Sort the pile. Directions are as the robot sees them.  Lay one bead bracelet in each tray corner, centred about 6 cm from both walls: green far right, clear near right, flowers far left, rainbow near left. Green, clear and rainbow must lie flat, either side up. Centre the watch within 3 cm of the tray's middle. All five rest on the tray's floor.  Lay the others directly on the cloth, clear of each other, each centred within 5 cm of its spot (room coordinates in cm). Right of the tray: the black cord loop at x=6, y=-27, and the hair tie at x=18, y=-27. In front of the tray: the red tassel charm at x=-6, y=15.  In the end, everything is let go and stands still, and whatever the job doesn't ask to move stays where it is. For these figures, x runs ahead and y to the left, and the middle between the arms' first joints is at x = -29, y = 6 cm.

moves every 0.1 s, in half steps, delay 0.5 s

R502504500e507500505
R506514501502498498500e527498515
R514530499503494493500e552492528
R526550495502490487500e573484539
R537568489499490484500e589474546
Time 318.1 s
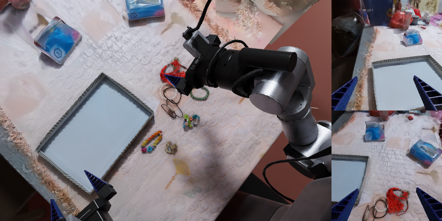C578 R505662321430557543553502585104e593658261 L437666240438528573576496565103e527656143

R548582482495490483500e597462548
R560592474490488480500e599452546
R574596471487490476500e592444543
R579590468487492478500e581440539
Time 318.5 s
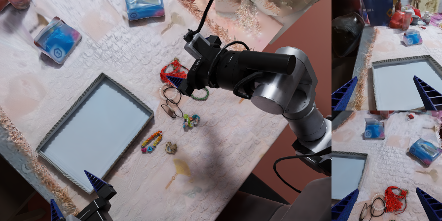C578 R507665321430559541550499586104e600656264 L437666240438528573576496565103e527656143

R577580468488494480500e567442532
R566564475488496482500e545454524
R542538484492498489500e525472515
R517514495e509488506
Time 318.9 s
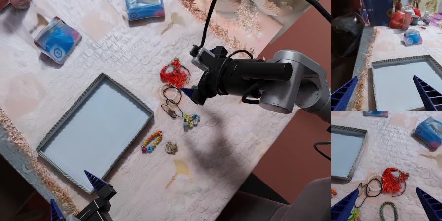C578 R519684316437570532543498590104e620647275 L437666240438528573576496565103e527656143

R505504497
hold
hold
hold
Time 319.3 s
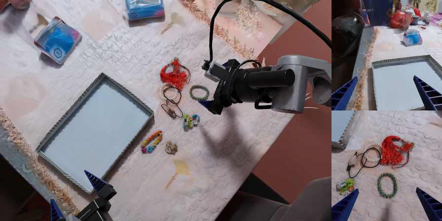C578 R531696312444579525540499592104e631638280 L437666240438528573576496565103e527656143

hold
R495520503500496500464
R491540506500492500464
R489560504500492498478
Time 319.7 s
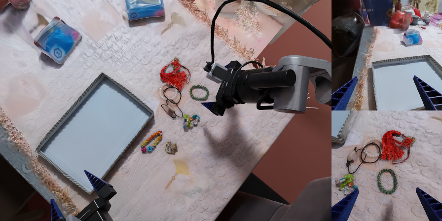C578 R532697311444580524540500592104e632637281 L437666240438528573576496565103e527656143

R487566505500492498495
R490560502
R492550502
R494530499
R498514500
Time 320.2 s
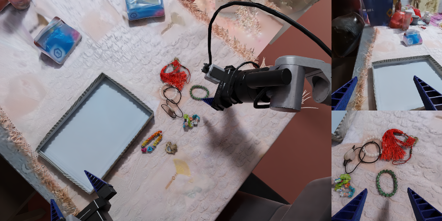C578 R531702312443579522536500593071e631638281 L437666240438528573576496565103e527656143

R498504500500500500460
R498502498500500500460
R498500498500500500460
R500500498498500500460
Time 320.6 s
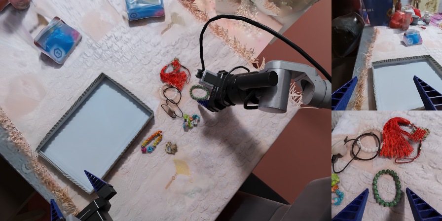C578 R529713313443580521534500594068e628641280 L437666240438528573576496565103e527656143

R500500498498500500460
R500500500500500500460
R500482502
R500464500
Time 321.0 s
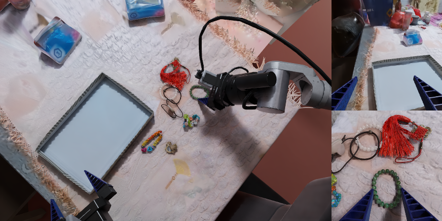C578 R529714313443580521534499594049e627641280 L437666240438528573576496565103e527656143

R498444500
R498438498
R498450500
R498464500
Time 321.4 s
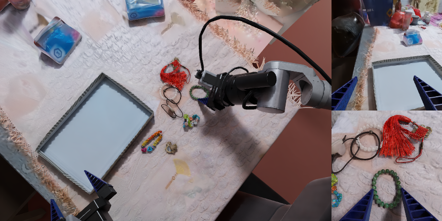C578 R529713313444580520534500594049e627641280 L437666240438528573576496565103e527656143

R500482498
R498492498
hold
hold
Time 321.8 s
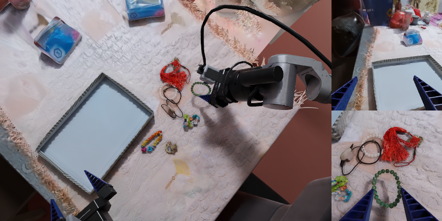C578 R529703313444580520534500594049e629638283 L437666240438528573576496565103e527656143

R475498497
R452498493
R410498489501500504490
R385498486
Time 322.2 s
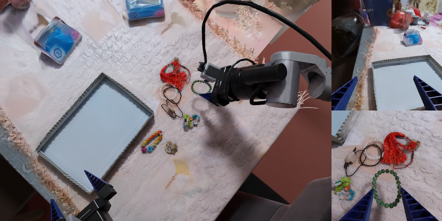C578 R529700313443580521534500594049e628638284 L437666240438528573576496565103e527656143

R368496481
R364496484500498502490
R362498484
R365498486500500502490
R367498486
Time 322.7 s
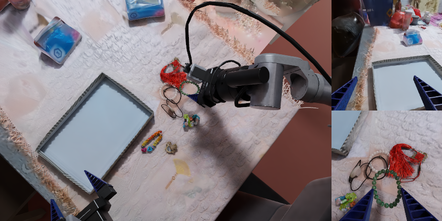C578 R516700311443579521534500594049e617643285 L437666240438528573576496565103e527656143

R364498484500500502490
R367502486501500504490
R369506487
R401538493
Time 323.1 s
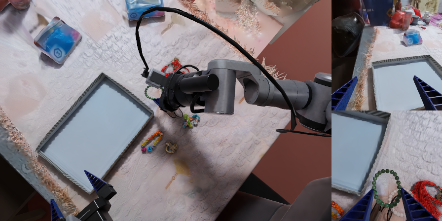C578 R488699308441578521534500594049e590647286 L437666240438528573576496565103e527656143

R430562496e418454479
R474572501e453468489
R493554505
R500534502502500500518
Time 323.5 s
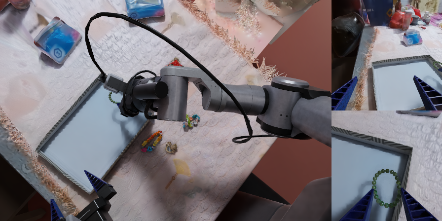C578 R460699305439577521534501594049e565643283 L437666240438528573576496565103e527656143

R500514500500500500518
R500502500500500500515
R500502498
hold
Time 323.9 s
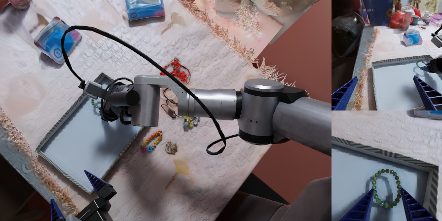C578 R447711304439577522534500594049e550635279 L437666240438528573576496565103e527656143

Re500494508
Re500494508
R501498504
hold
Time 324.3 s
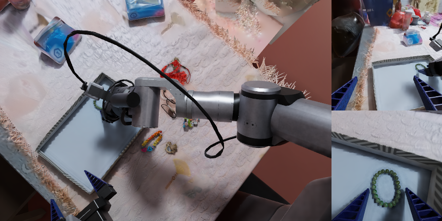C578 R447712305440577522534500594066e549635278 L437666240438528573576496565103e527656143

hold
hold
R502476500
R504452499
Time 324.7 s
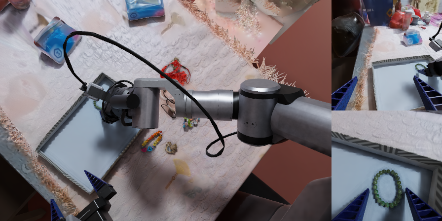C578 R447712304439576522534500594066e548634278 L437666240438528573576496565103e527656143

R528432498494518499495
R555426499487538496495
R573452498481552496489e533510524
R583484498476562492491e525510513
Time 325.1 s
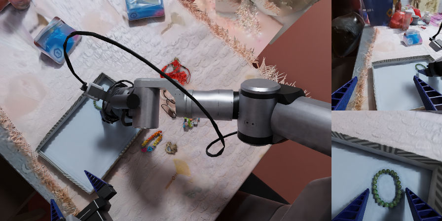C578 R447712304440577522534500594066e549635279 L437666240438528573576496565103e527656143

R596502501477566488487
R592498500476568491491
R591500498476568492487
R592500500476568491491
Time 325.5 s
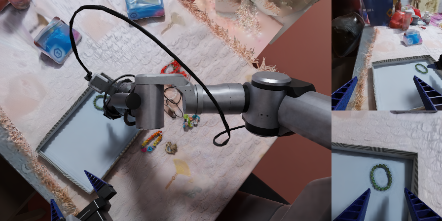C578 R456699305447580528553505585060e555637283 L437666240438528573576496565103e527656143

R593502498474568491487e520500517
R592500500474568491491e523498524
R593498506477566488487
R590500503476568491491
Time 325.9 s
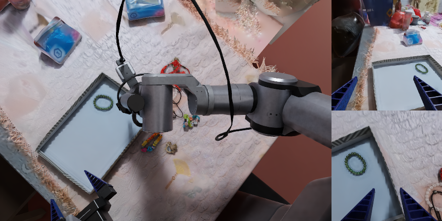C578 R476699306469589534588512547044e559639284 L437666240438528573576496565103e527656143

R578510501480558492489
R567520501482546493493e539496531
R539526502491524496500
R517532505498508498500
